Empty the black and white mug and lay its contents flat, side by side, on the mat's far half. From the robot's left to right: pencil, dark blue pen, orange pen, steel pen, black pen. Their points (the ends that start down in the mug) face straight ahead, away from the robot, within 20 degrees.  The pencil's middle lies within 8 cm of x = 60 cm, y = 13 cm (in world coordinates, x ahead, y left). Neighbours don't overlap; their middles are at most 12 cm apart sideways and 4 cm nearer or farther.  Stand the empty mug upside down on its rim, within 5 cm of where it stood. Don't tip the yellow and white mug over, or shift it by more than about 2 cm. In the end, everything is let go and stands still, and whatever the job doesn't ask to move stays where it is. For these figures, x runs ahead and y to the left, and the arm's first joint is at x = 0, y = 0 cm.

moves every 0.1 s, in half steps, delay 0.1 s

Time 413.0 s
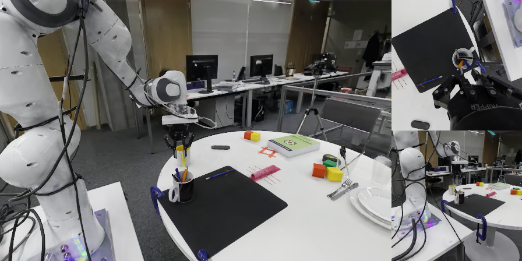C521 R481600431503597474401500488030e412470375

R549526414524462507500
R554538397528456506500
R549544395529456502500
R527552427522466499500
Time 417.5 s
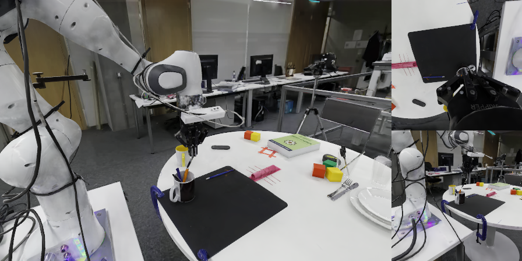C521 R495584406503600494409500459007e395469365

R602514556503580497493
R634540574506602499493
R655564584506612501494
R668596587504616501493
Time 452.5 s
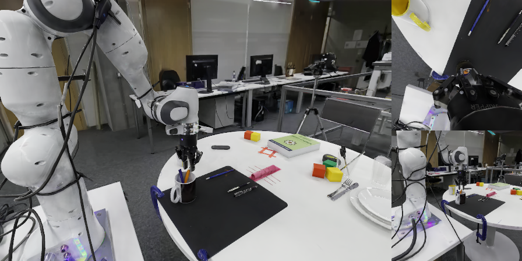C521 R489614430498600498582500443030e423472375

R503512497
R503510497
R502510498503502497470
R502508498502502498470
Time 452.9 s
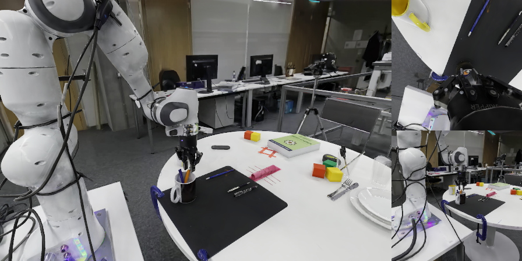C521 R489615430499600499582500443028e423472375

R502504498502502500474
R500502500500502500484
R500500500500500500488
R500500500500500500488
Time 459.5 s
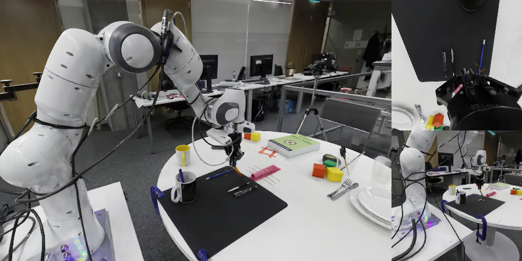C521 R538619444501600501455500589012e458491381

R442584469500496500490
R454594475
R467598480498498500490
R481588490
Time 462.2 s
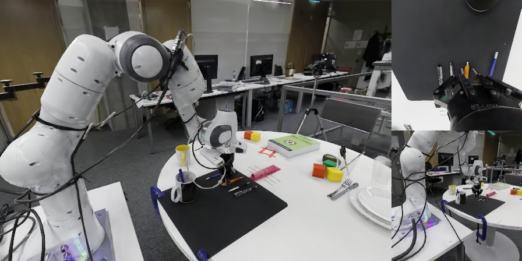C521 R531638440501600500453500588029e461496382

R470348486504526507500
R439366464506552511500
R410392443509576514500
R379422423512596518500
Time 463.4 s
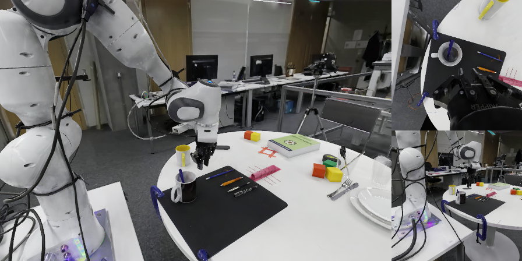C521 R502605420492598519575493566030e421471370

R416468450504560518500
R440478470502536512500
R457486482504520509500
R467492489504510507500
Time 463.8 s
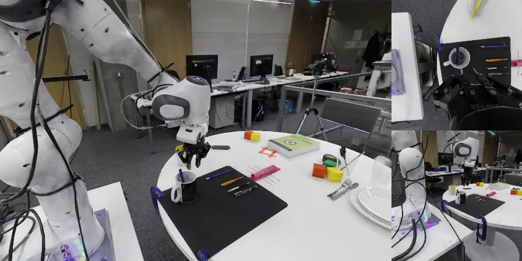C521 R494601414492597522591498542030e409469367

R472496492504506507500
R474496493504504507500
R476496495504504507500
R480494494
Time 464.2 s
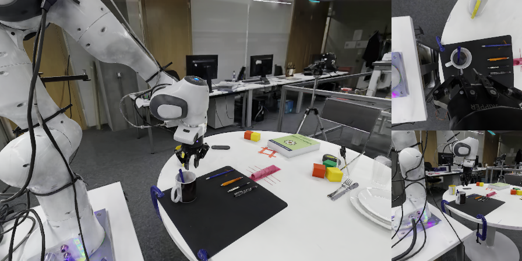C521 R492601413492597522592499539030e407468367

R487494497
R492496500
R496498501
hold
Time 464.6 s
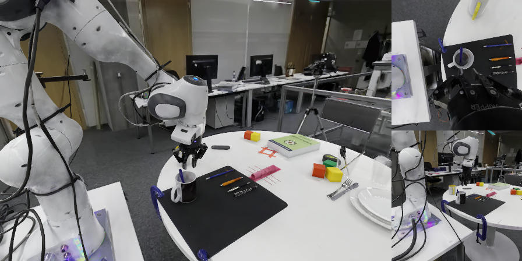C521 R490600413490597524593501537030e405468367

hold
hold
hold
hold
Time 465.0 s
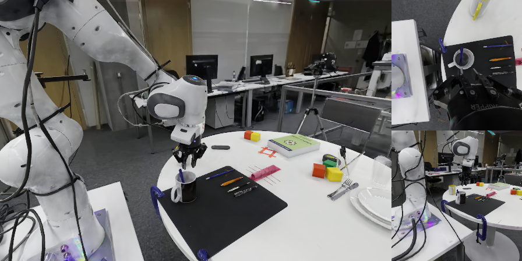C521 R490600413490597524593500538030e404468367

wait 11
R502500502
R502500502
R499502513497498497500
R492504522495498495500
R475512548484496491500
R462520571475496487500
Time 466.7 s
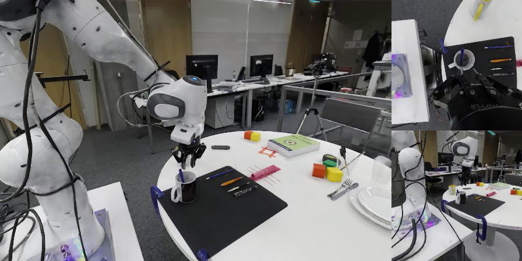C521 R489600414489597523592501539030e404468367

R451530586468494482500
R444536592463492479500
R458544570470494482500
R473548549478498484500
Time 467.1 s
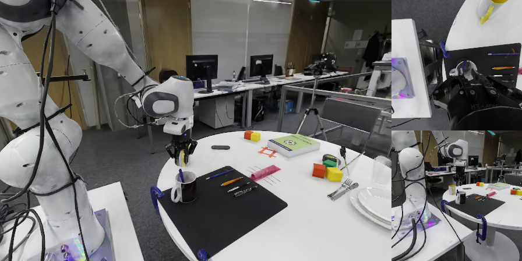C521 R481604427495600507590502544030e404469371

R498552519488500490500
R510556500494502493500
R517552492
R516546490
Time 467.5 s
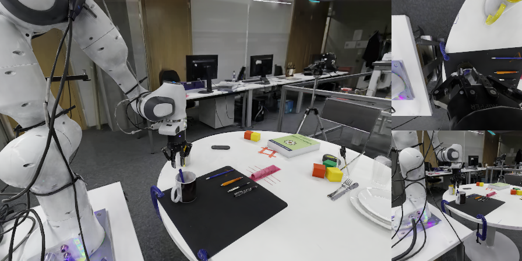C521 R478611430498600501589501545030e410469374

R512534491
R509522494
R507512496
R505506497499500494500
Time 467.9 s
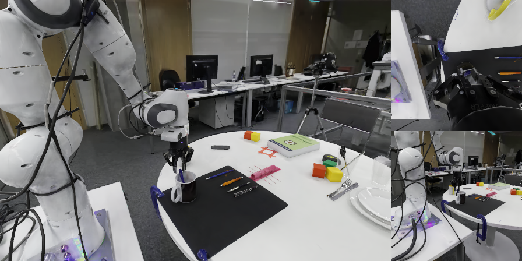C521 R479616429497600501590502544030e416470374

R505502497499500494500
R507502496499500494500
R507500496499500494470
R505500497499500494470
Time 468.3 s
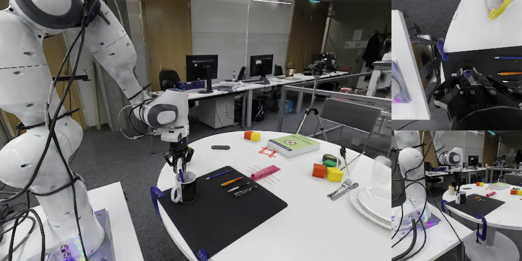C521 R479616429498600501590502544030e416470374

R501502496499502496474
R499504496500502498484
R499502496500500498487
R497502495500500500487
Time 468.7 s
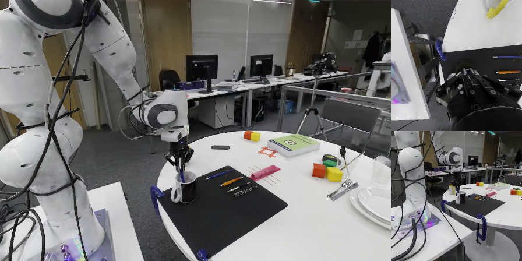C521 R480616430500600500590500544013e416470374

R497496497500500500487
R497488497
R494464501
R491440506
R485402517
R476374530
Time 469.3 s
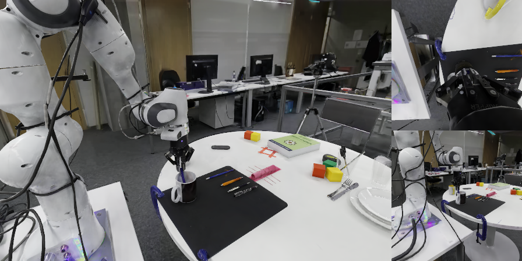C521 R480613430501600500590499543013e413470374

R472360541
R468358544
R469384537501496504490
R471412529501496506490
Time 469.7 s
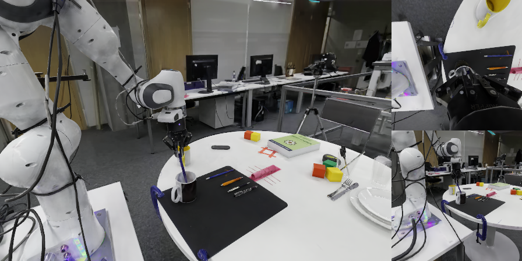C521 R479597434503600499590498542013e400469372

R476446520504496507490
R477468515504498509490
R478480513504498509490
R478484513504498509490
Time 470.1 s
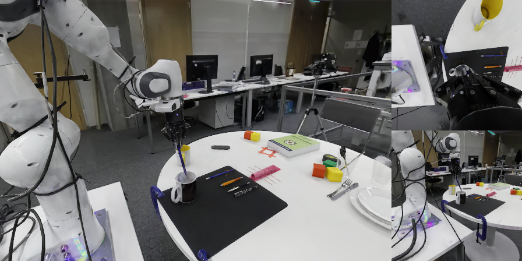C521 R478590435504600498590497543013e394469370

R479482515504496509490
R479484515504496509490
R484484514504496507490
R490486508
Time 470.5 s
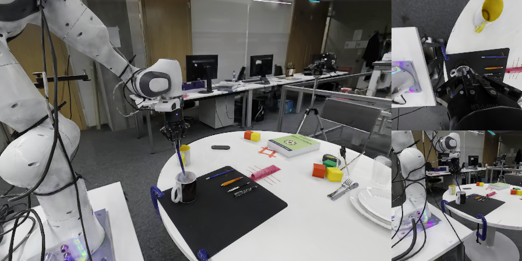C521 R477589436501600499590499543013e394469370

R495492503
hold
hold
hold
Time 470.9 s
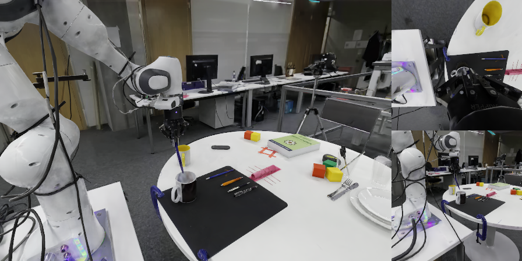C521 R476588437500600500590500544013e393469369

hold
R515502503500490500490
R530502508500478500490
R572502522500450500490
R611506534498424500490
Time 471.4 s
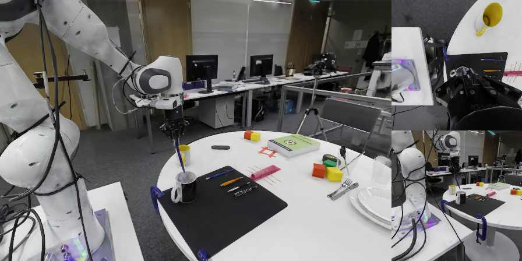C521 R476587437500600501588500548013e393469369

R651514546498402500490
R675524555498388502490
R686548559498384502490
R687568563498384502490
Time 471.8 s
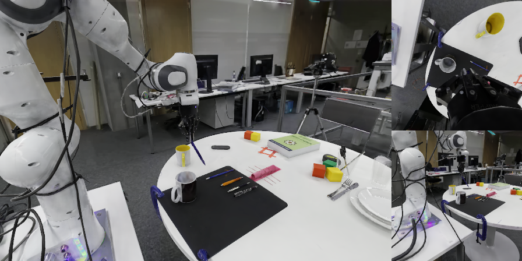C521 R491585441502600501558499581013e407469372

R681592564498388502490
R676608567498390502490
R667616565500398502490
R659618564502402502490
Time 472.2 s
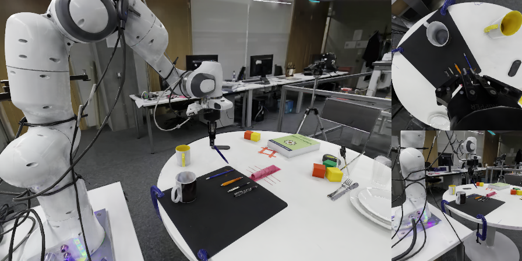C521 R518595448500600499497501600013e437477378

R630612552502422500490
R601604542502440498490
R556588523502464498490
R521572512501480496490
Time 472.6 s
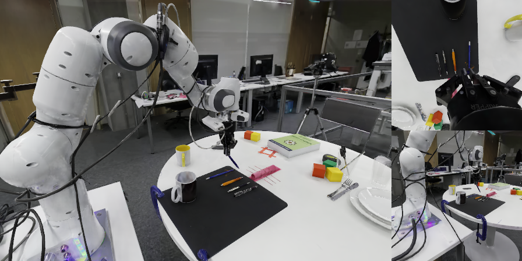C521 R533611453498600499459500591013e456490382

R494556499501490494490
R476546491503494493490
R463550481502494491490
R452560475502496491490
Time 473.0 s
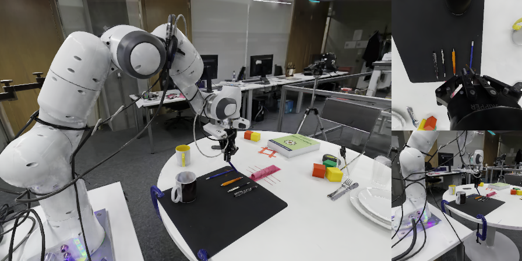C521 R533618453497600499455499589013e459494382

R449578474503496493490
R449592474501498494490
R463596481503500493490
R474598491503500493490
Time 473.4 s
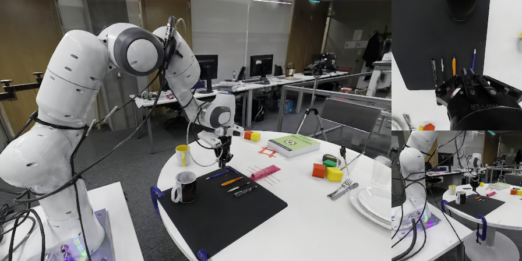C521 R526626449497600499453500588013e459493382

R486588503503502493490
R494578509503502493490
R501558514505502493490
R503542514505500493490
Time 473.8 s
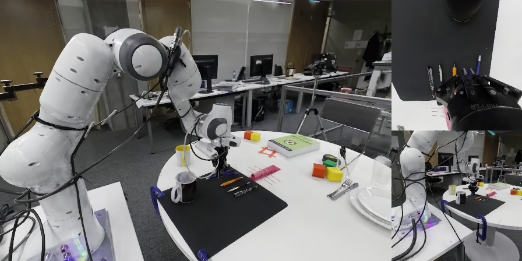C521 R523636447497600498453500588013e461496383

R505528513505500493490
R505520513503500493490
R505516515503502493514
R505516515503502493512
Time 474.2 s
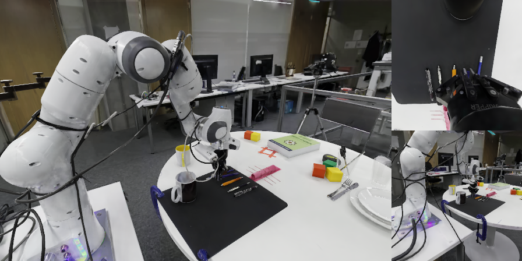C521 R523639447497600499453500588013e462497384

R505516515503502493511
R504514511503500495500
R502510508
R503504503
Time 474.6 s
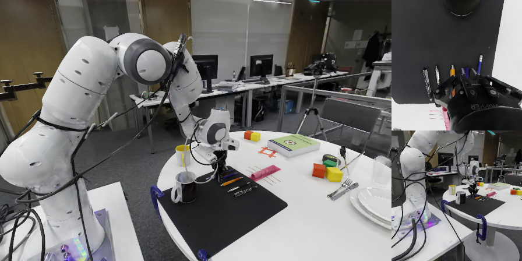C521 R523640448499600500453500588024e463498384

hold
R504496499
R502496500
R502496498
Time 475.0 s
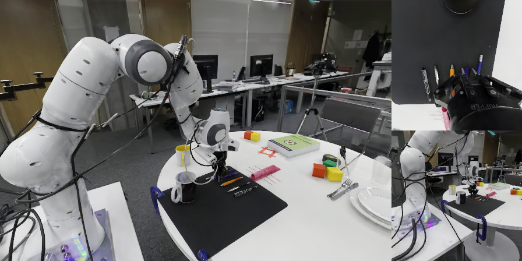C521 R523641449500600500453500588024e463499384

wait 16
R496500499
R496500499
R496500499
R498486500
R498470500
R503430503500500500524
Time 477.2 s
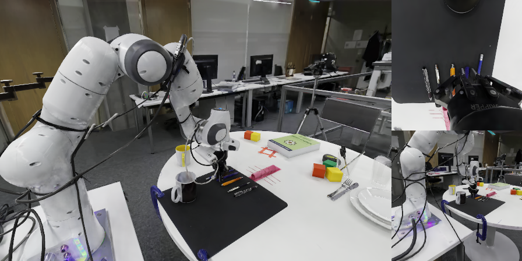C521 R524640448500600500453500588024e463498384

R505394503500500500524
R491370494500498500521
R474360483502496502511
R434380457504488501500
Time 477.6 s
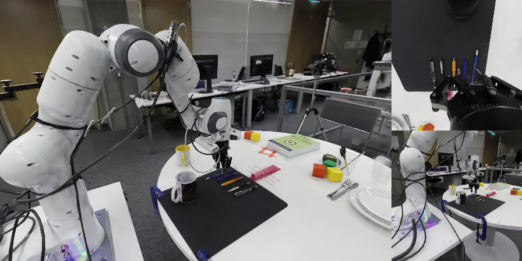C521 R526626449501600500452501587047e457492381

R400402433504482499500
R371428411503476497500
R356440398505472495500
R353444394507470492500
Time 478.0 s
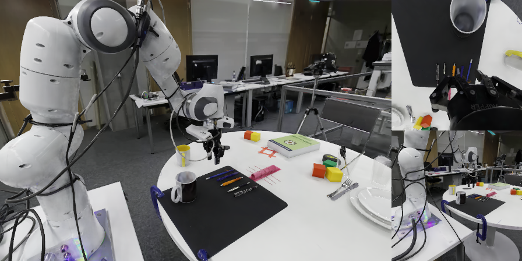C521 R513612442500600501443499582048e441479376

R356442389508470488500
R369442393507472484500
R383442400506474482500
R412448425506480482500
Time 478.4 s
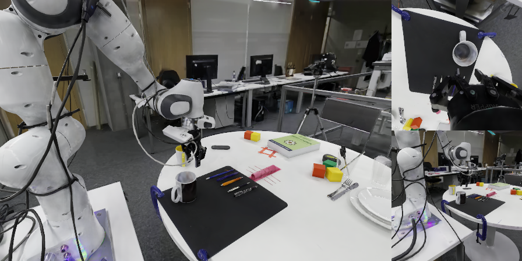C521 R492606427498600504430496571048e415470373

R436456448507486484500
R466468475506492489500
R484478493507496492500
R497484505507498496500
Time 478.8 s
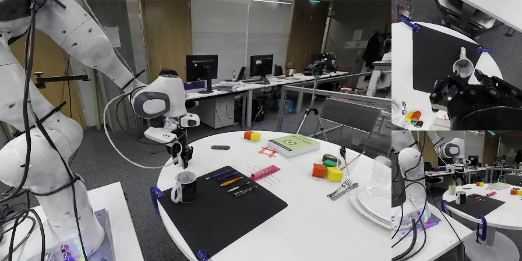C521 R481602417504600503425501566048e394469370

R502490512508500498500
R503490516508500498500
R504490518508500498500
R504492518506500499500
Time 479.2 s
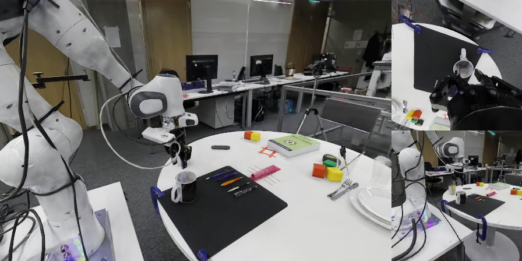C521 R481601416505600504424501565048e391470369

R505492513
R506494509
R508496507
R507498505
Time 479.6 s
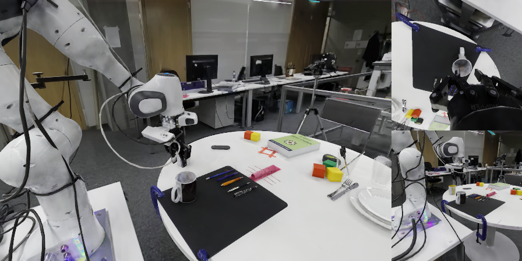C521 R481600418505600506424500565048e391470368

R505500503
R503502503
hold
hold
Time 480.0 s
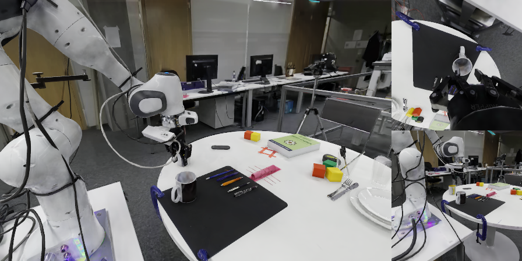C521 R481600418506600506424500565048e391470368

hold
hold
hold
hold
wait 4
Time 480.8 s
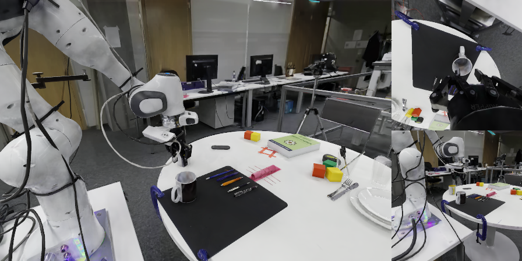C521 R481600418505600507424500565048e392470368

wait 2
R496510489
R490520482
R476548462502500498500
R463574442
R458600437
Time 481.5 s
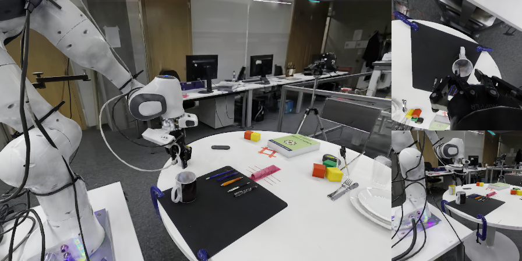C521 R481603417506600507424500565048e393469369

R459616441502500498500
R471612461
R481606477
R490580492
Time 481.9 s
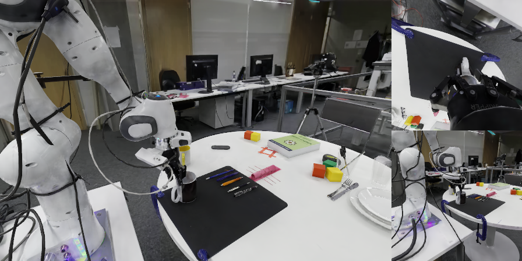C521 R476618409508599508425501566048e403469370

R496558499
R500534498
R504516499
R505504497
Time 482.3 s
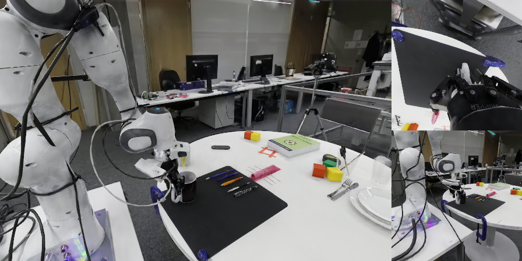C521 R474626409507599508425500566048e416470373

R507500494
R507500492
R505500493
R505500493498498500460
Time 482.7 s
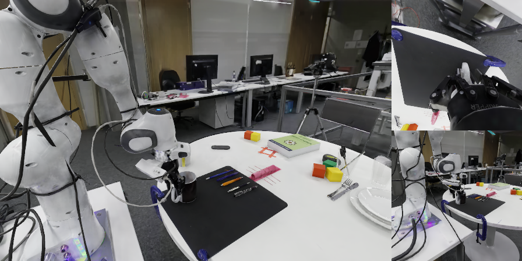C521 R475627410507599508425500566048e417470373

R503500495498498500460
R501500496500500500460
R498500498500502500465
R496500501500502502475
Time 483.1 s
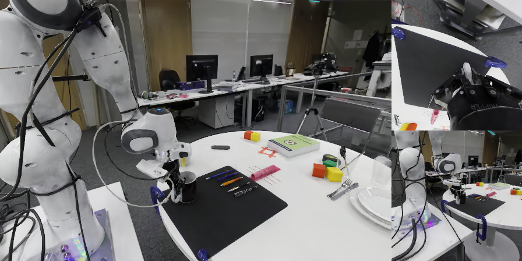C521 R476627409507599508424500565021e417470373

R496500501500502502482
R496500501500502502482
R496500501500502502482
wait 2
R496500501
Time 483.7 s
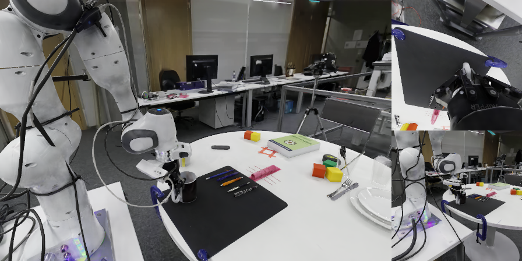C521 R476627409507599508424500565018e417470373

R496500501
R497500503
R497500503
R497500503
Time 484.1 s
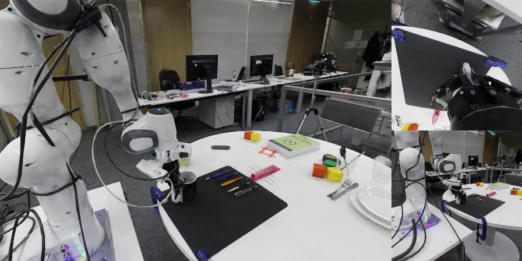C521 R476627409507599508425500566018e417470373

R497500503
R497492503495498505490
R494484501490498508490
R498464498477498517490
R505446493466498524490
R517428484455492528490
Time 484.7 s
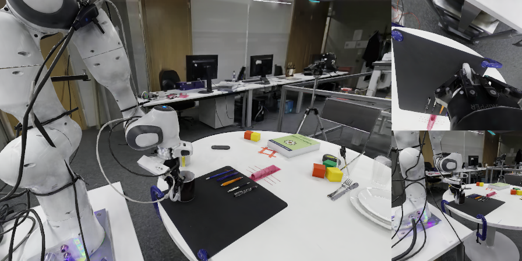C521 R473625410498600503424497564018e416470373

R531420481449486527490
R554420474445472522490
R569428469445458520490
R579446467446446517490
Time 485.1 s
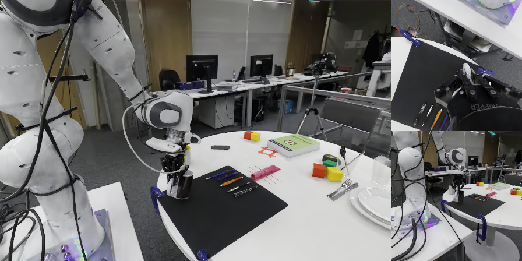C521 R473614407482595476417499555018e415470373

R585462468448436515490
R588476473449430511490
R587482477451424508490
R580486483454424504490
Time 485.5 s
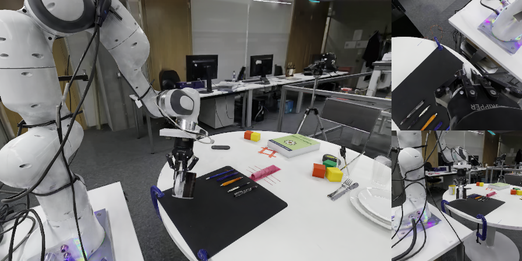C521 R482608401487583446403502525018e425472375

R573488489455424501490
R565488490458426495490
R562488493459428490490
R554490495460430486490
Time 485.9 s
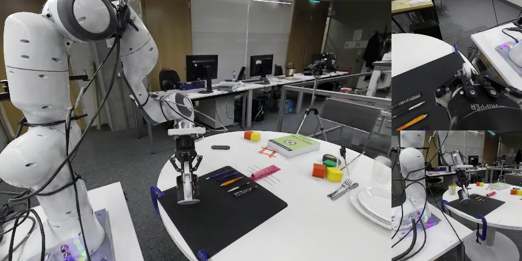C521 R490607397509568427401501488018e432475379

R546494494458434484490
R534498495457440480490
R527504500457446479490
R518512508460458474490
